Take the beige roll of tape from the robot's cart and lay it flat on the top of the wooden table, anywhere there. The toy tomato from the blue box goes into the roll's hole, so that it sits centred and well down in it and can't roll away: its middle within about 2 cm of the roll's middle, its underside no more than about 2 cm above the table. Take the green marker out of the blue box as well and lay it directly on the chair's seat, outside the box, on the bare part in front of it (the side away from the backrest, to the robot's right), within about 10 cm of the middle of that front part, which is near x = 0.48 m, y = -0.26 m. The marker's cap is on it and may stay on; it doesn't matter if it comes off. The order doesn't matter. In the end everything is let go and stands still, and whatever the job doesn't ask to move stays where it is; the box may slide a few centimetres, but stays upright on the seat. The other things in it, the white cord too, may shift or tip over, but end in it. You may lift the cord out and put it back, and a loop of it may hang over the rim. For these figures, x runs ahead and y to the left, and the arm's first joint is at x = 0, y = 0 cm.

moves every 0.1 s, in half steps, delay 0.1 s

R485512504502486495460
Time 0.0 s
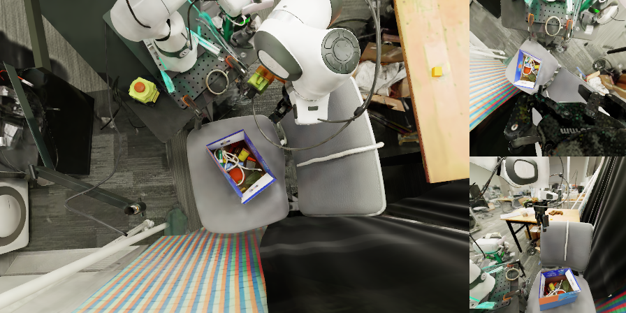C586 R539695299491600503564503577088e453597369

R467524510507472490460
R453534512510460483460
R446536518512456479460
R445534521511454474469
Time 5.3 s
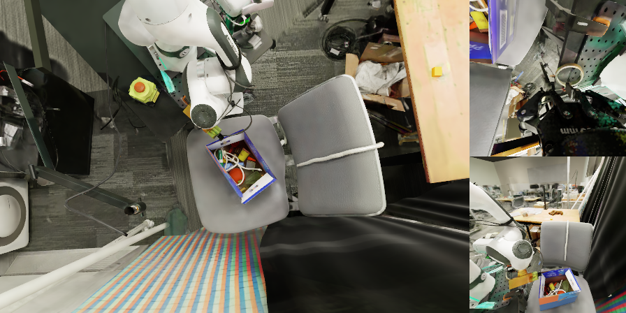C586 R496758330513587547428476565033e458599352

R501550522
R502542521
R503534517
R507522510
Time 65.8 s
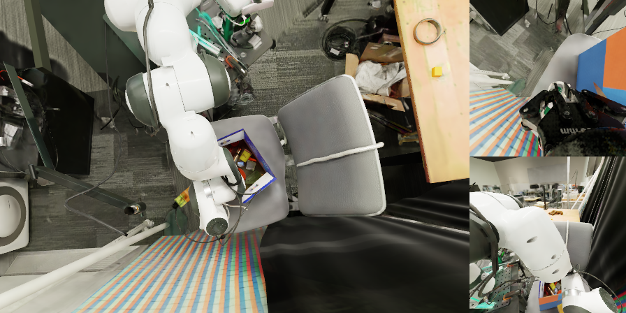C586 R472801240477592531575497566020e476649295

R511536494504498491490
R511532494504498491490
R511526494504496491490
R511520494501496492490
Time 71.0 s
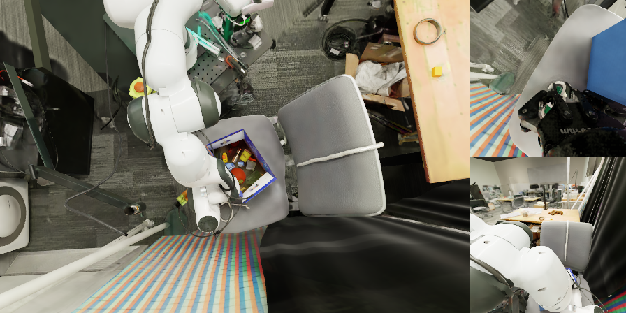C586 R475825239491594532574485565030e469668288

hold
hold
hold
hold
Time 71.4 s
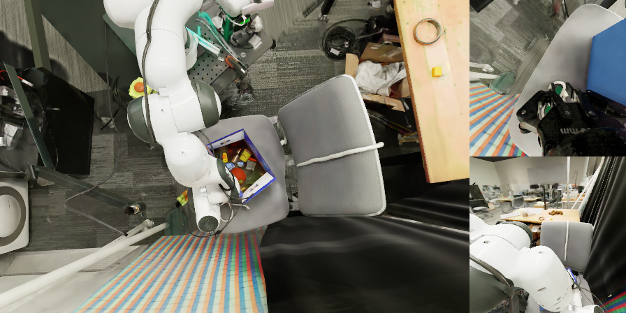C586 R475825239491594532574485566033e469668288

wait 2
R497500503
R497476497
R499452493
R500428489
R500410491498504504500
R497380503491514509500
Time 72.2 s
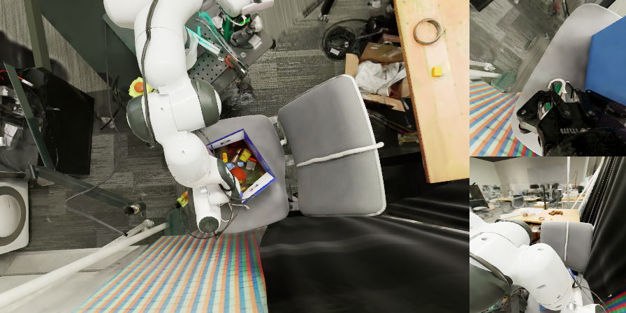C586 R476822237491595530574486566033e470665289

R495358515486522518500
R495346526479530523500
R496342533473534525500
R497346540472536525500
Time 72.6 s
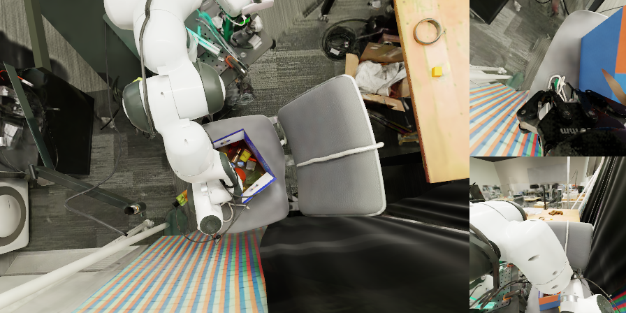C586 R476805235486596523582498558033e473651294

R496352544471538522500
R498364543472542518500
R500374539474544515500
R506384536474546510500
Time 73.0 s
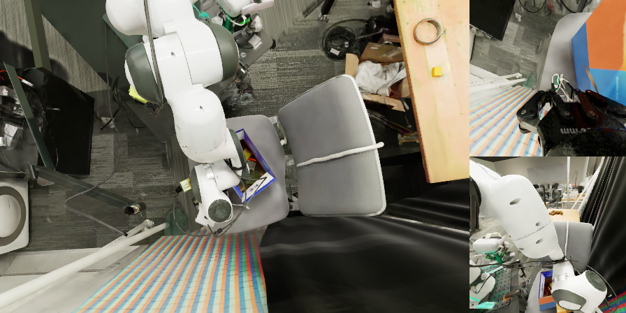C586 R477788237480597512590514542033e480635304

R510394533475546507500
R515402531476548505500
R518410528477548503500
R523418528478550499500
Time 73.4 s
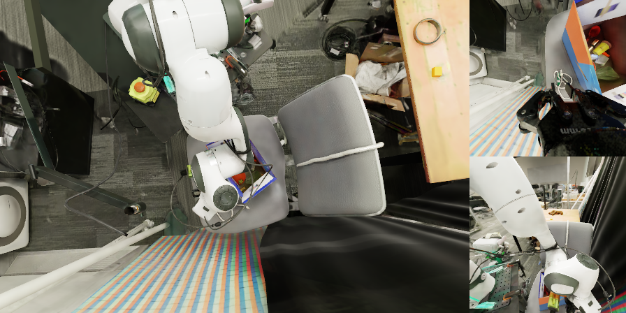C586 R480773239477597504596522516033e483623315

R525426528479550497500
R526440529482550496500
R530450531482550496500
R534464532485550494500
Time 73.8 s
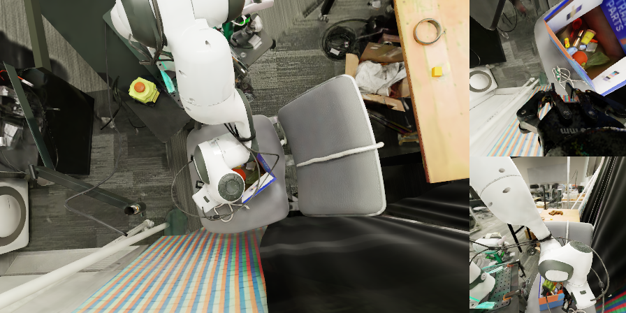C586 R485762242478598499596521484033e483616325

R537474534486550492500
R541488536489552491500
R545500537490554487500
R548512539491554485500
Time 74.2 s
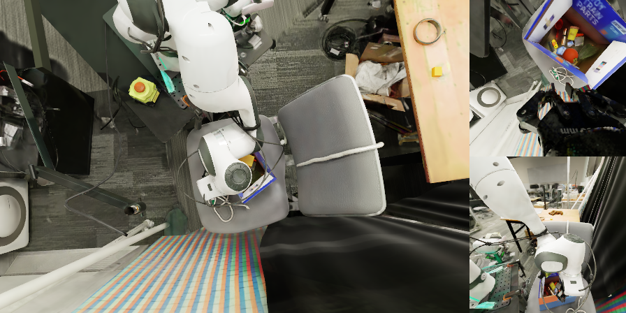C586 R491760246481598497590516459033e484613330

R550522540492554483500
R550526540494550484500
R545528536496544485500
R542528529497538488500
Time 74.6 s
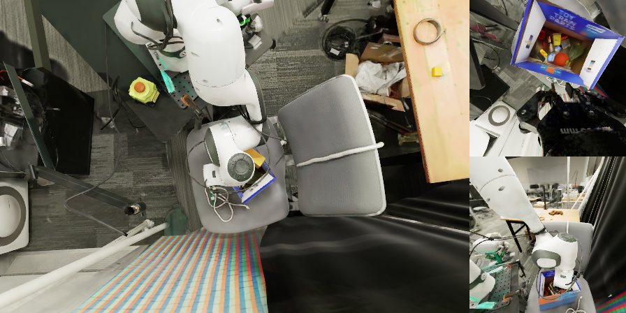C586 R497762251486599496578508438033e485613331

R529520519500526491500
R524518515499520493500
R523516512499518493500
R523516512501518494500
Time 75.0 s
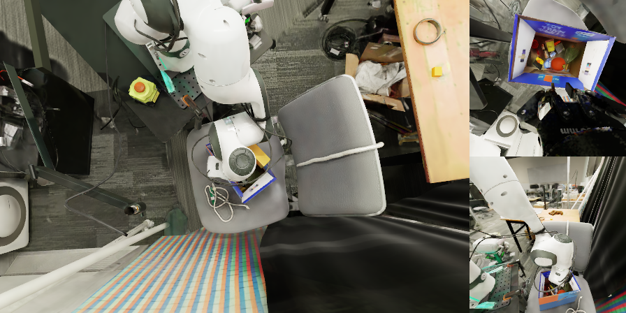C586 R502765255491599496567503426033e487614332

R522516514501516494500
R523516512501516494500
R521516512501514494500
R521516512500514496500
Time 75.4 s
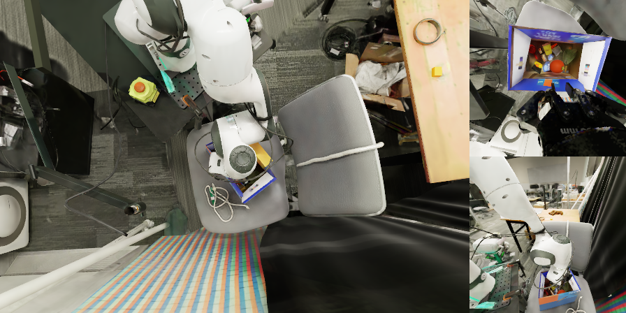C586 R504767256493600496561501421033e488615331

R517512510500510496500
R513508506500506496500
R511506505
R509504504
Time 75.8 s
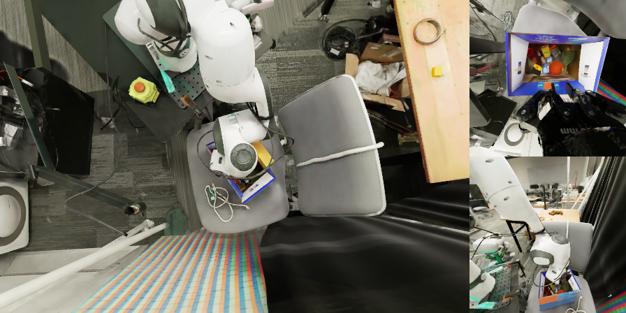C586 R506768257494600495557500418033e489615331

R509504504
R509504504
R507504503
hold
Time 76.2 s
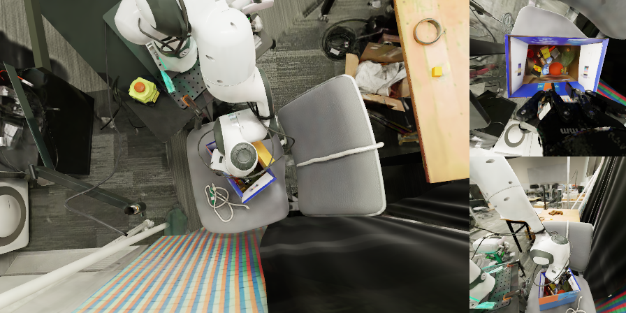C586 R507769258495600496557499418033e489615331

hold
R497500497
R497500497
hold
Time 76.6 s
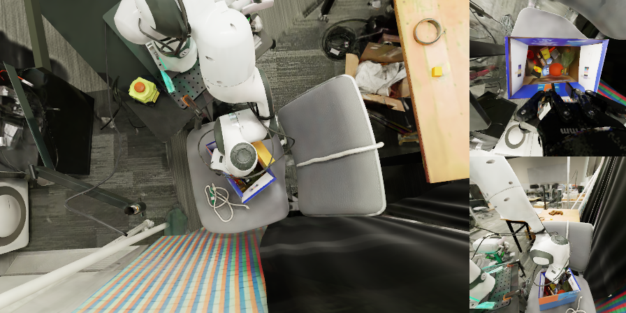C586 R507769258495600496556499417033e489615331

hold
hold
hold
hold
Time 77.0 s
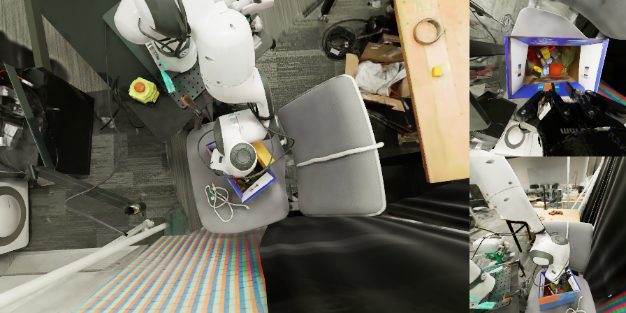C586 R506769258495600496556499417033e489615331

hold
R500530500500500500540
R500560500500502500540
R497574501500502500540
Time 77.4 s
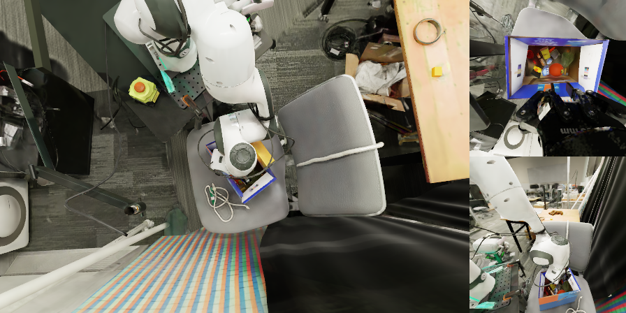C586 R507770258496600496556499417041e489616330

R496592500499502502540
R496600498500500500533
R497592497500500500523
R498594495501502494514
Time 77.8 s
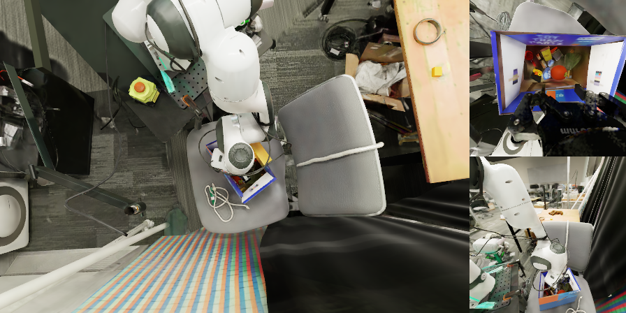C586 R506782260496600496556499417079e492623323

R500596496502504490500
R500588496503504488500
R498590495501502494500
R499594493498498499500
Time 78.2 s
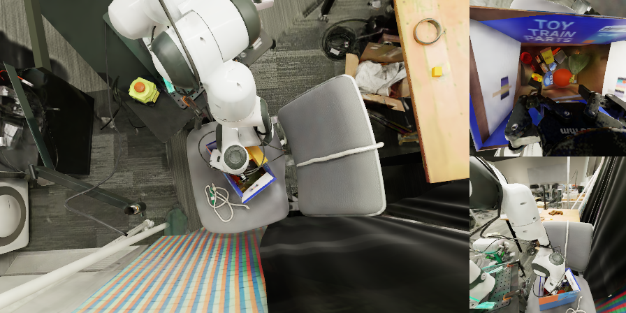C586 R505795260500600497555497416088e492632313

R504574495
R511570490495496502500
R514564482493494501500
R510546483493496501500
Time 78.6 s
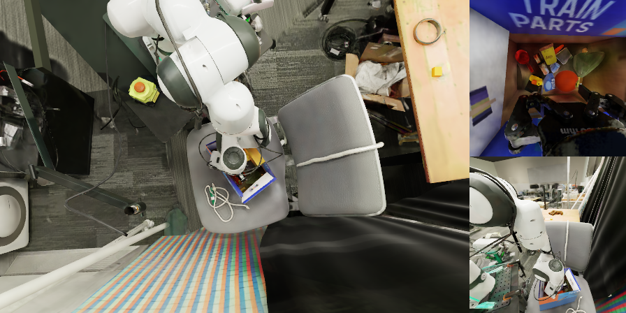C586 R505805260500600496555497417088e492641307

R510542478495494502500
R509538475495494502500
R508528477497494501500
R510528478500494504500
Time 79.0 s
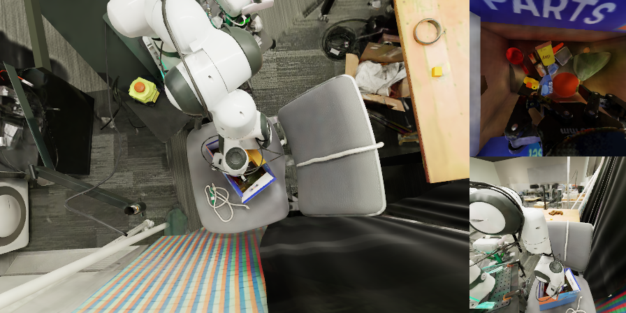C586 R506812258500600493557495418088e494648304

R507526479503496508500
R506524481504496511500
R504520486504496511500
R505518489510502513500
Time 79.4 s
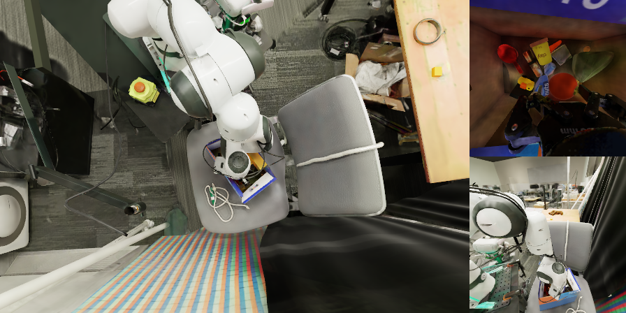C586 R508815255498600494559496419088e496651304

R504516491514508513500
R504514486517510516500
R505514485517512516500
R504512486511508514500
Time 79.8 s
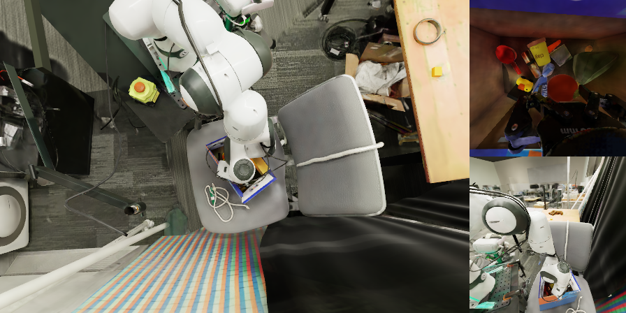C586 R508817254494600500557504418088e501654306

R500510489506506511500
R496508494504502511500
R495504498503502508500
R495504498503502508500
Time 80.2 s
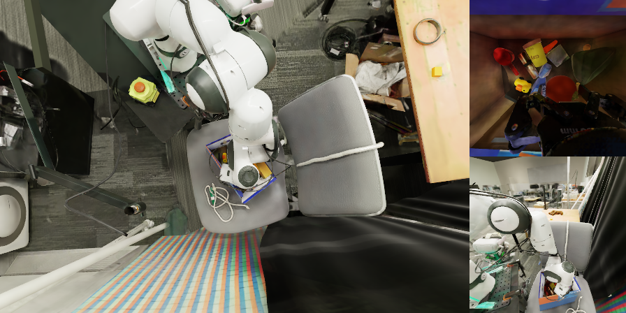C586 R509818253492600504556508417088e503656308

R494502499501502507500
R494502499501500507500
R494502499
R496502500
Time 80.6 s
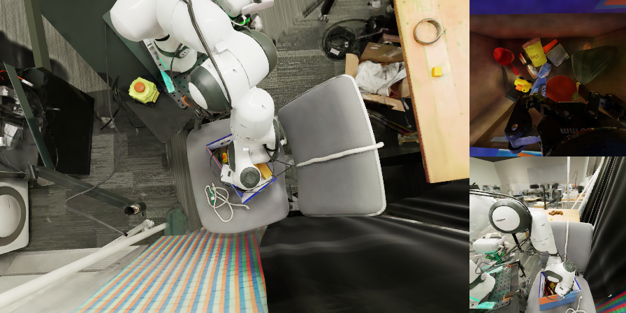C586 R509818253490599505555509417088e504656308

R496502500
R496502500
R496502500
hold
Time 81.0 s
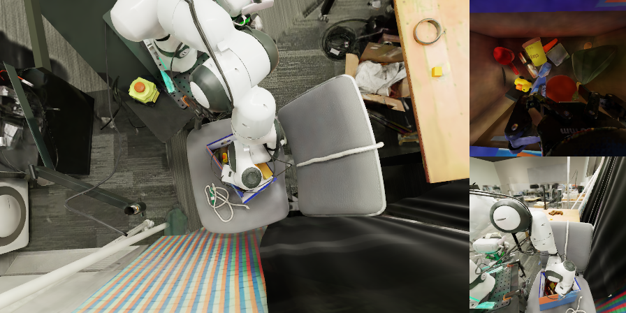C586 R509818252489599505555510417088e505657309

R497502501500500500460
R499500502500500500460
R499500502500500500460
R499504508501500498460
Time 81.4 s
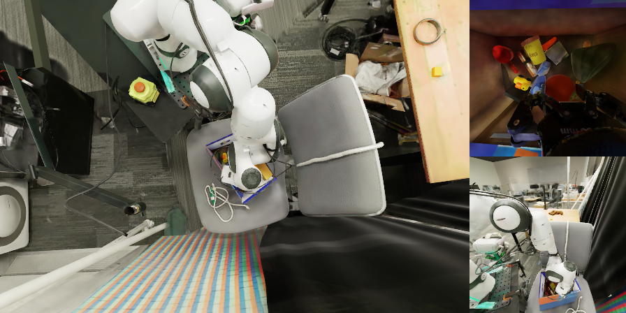C586 R509818252488599504555510417075e505657309

R500504509501500498460
R500504509501500498460
R499504508
R499504508
R500504509
R500504509
R499504508
R499504508
R500504509
R500504509
R500504509
R500504509
R500504509
R500504509
R500504509
R500504509
R500504509
R500504509
R500504509
R498498514498500495490
R497490523495498491490
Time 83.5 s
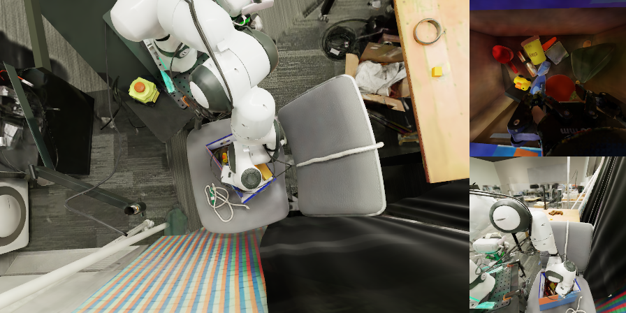C586 R509818252489599504555510417075e505657308

R496484529491498485490
R495476535493498482490
R497464542492500479490
R498454545495502478490
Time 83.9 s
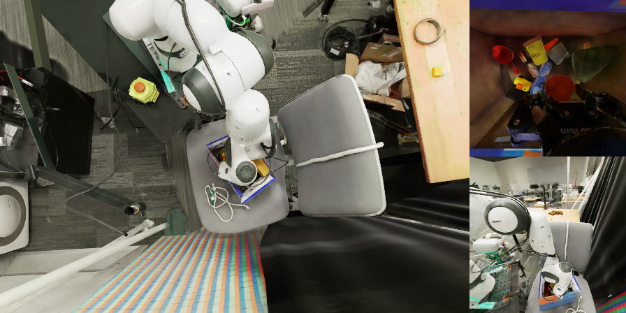C586 R508817253494600499556502417075e501654306

R504436545496502479490
R509418539499502482490
R519390526499500488490
R526368516498498495490
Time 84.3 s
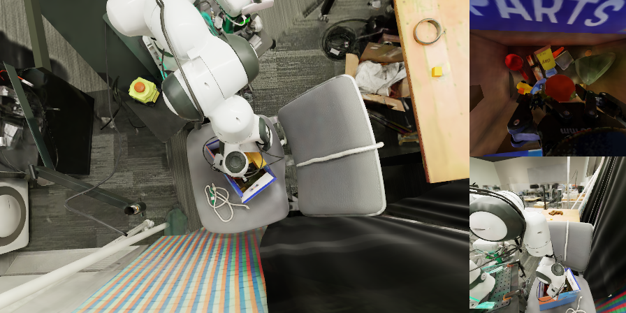C586 R508814260503600498554497416075e492648303

R529350513499498502490
R530340516502498505490
R521322512502500505490
R515358511
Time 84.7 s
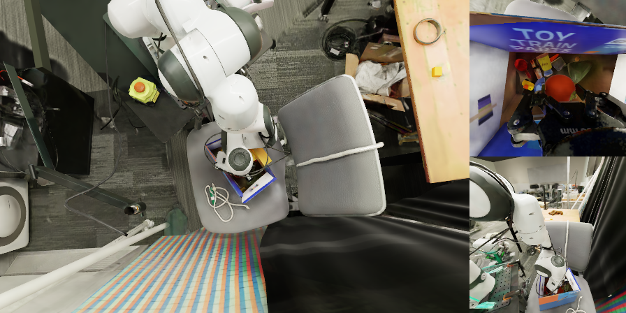C586 R512799261502600498557497418075e493636311

R506350511
R497342512504504502490
R494324508505504502490
R500356511
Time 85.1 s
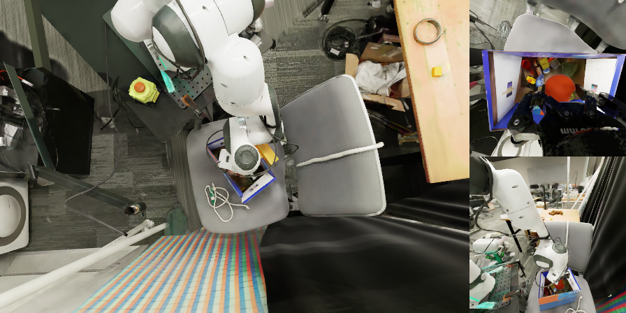C586 R514781261500600499557499418075e493623323

R515350526504502495490
R521348538504502495490
R536338551505500494490
R532370547503500493490
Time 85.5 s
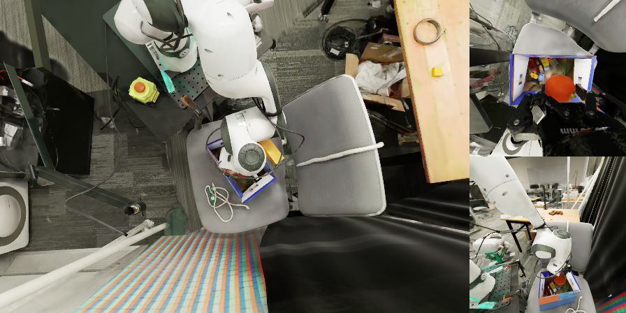C586 R516763261499600501558501418075e486612334

R540368557505500489490
R544370568505498489490
R556360575505496489490
R566350584506496487490
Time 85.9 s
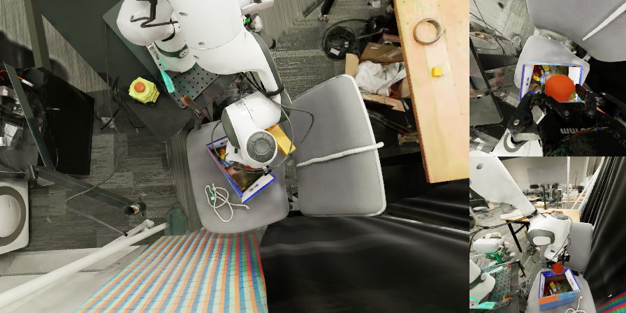C586 R521749267501600502559501419075e477605342

R547382567505498489490
R546382569505498489490
R553384574505498489490
R568376583505496489490
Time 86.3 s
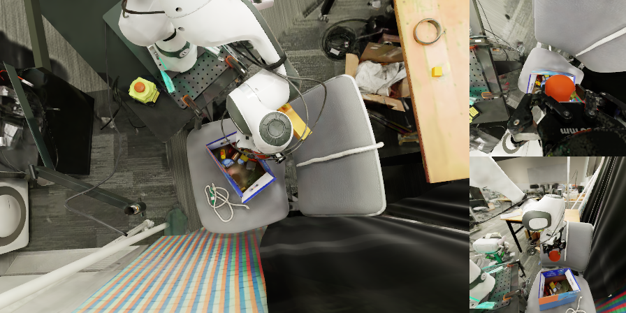C586 R530732275504600504561500421075e466600350

R585372590506494487490
R594370590506494487490
R588388578507496490490
R579404568506498492490
